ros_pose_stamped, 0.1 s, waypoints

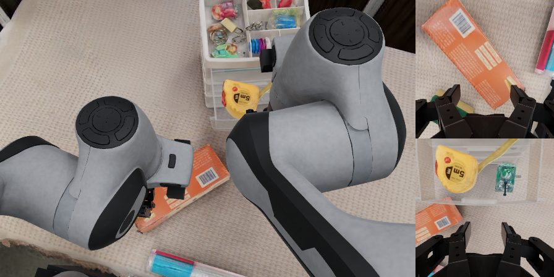R 396 -86 213, 9 3 -100, 31 -95 0, 44. L 263 125 123, 0 -1 -100, -99 -11 0, 71. Camera 131 -15 843, 33 7 -94, 22 -98 0
right_pose: {position: {x: 0.3959, y: -0.0863, z: 0.2126}, orientation: {x: -0.987, y: -0.154, z: -0.047, w: 0.007}}
right_gripper: {position: 0.0441}
left_pose: {position: {x: 0.2633, y: 0.1248, z: 0.1232}, orientation: {x: 0.747, y: -0.665, z: 0.006, w: 0.004}}
left_gripper: {position: 0.0705}

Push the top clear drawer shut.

right_pose: {position: {x: 0.4025, y: -0.0706, z: 0.1831}, orientation: {x: -0.986, y: -0.153, z: -0.072, w: 0.009}}
right_gripper: {position: 0.0450}
left_pose: {position: {x: 0.2759, y: 0.1770, z: 0.1315}, orientation: {x: 0.761, y: -0.649, z: 0.001, w: -0.002}}
left_gripper: {position: 0.0699}
